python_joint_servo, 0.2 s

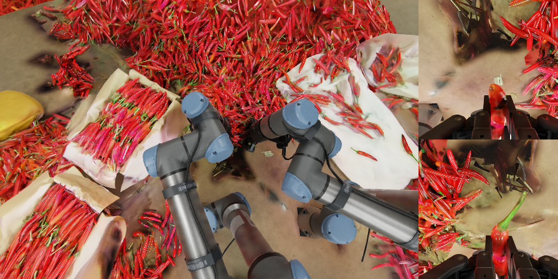R joints -28 -82 -105 -63 96 162, 331 129 322, 6 35 -93, -99 16 0, 16. L joints -66 -65 -112 -105 68 -63, 334 173 313, -1 -42 -91, 100 -2 0, 17. Camera 98 248 1024, 31 2 -95, 4 -100 -1
right.servo_j([-0.488, -1.435, -1.837, -1.094, 1.681, 2.819])
right.gripper.move(0.016)
left.servo_j([-1.148, -1.131, -1.949, -1.831, 1.187, -1.096])
left.gripper.move(0.017)

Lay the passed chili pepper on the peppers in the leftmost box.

right.gripper.move(0.034)
left.servo_j([-1.147, -1.131, -1.949, -1.831, 1.185, -1.096])
